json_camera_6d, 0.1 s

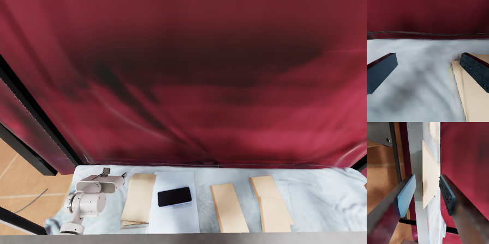R 389 539 652, -17 -49 85, 4 -87 -49, 34. L -340 262 870, 4 1 100, 100 2 -4, 94. Base. Camera 865, -1 -71 -70
{"right": {"position": [0.389, 0.539, 0.652], "rotation": [-0.984, 0.047, -0.169, 0.043, -0.868, -0.494], "gripper": 0.034}, "left": {"position": [-0.340, 0.262, 0.870], "rotation": [0.022, -1.000, 0.008, 0.999, 0.021, -0.038], "gripper": 0.094}, "base": [0.000, 0.000, 0.000]}

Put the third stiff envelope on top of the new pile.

{"right": {"position": [0.389, 0.542, 0.654], "rotation": [-0.985, 0.054, -0.164, 0.036, -0.865, -0.500], "gripper": 0.035}, "left": {"position": [-0.340, 0.262, 0.870], "rotation": [0.022, -1.000, 0.008, 0.999, 0.021, -0.039], "gripper": 0.094}, "base": [0.000, 0.000, 0.000]}
